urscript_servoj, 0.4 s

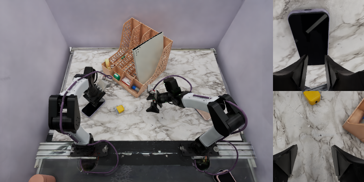R joints 32 91 42 5 -47 -35, 247 -24 79, 4 88 -48, 100 -5 -2, 68. L joints -2 92 59 -50 6 39, 267 305 59, 10 -10 -99, -65 -76 1, 33. Camera -168 52 958, 50 -1 -87, 0 -100 1
servoj([0.5511, 1.5954, 0.7334, 0.0854, -0.8118, -0.6077]) # right
rq_move(52) # right
servoj([-0.0306, 1.6099, 1.0272, -0.8745, 0.0993, 0.6737]) # left
rq_move(157) # left

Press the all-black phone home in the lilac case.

servoj([0.6896, 1.7806, 0.9771, 0.0139, -0.8045, -0.6462]) # right
rq_move(55) # right
servoj([-0.0654, 1.6504, 1.0395, -0.8472, -0.0074, 0.6053]) # left
rq_move(160) # left
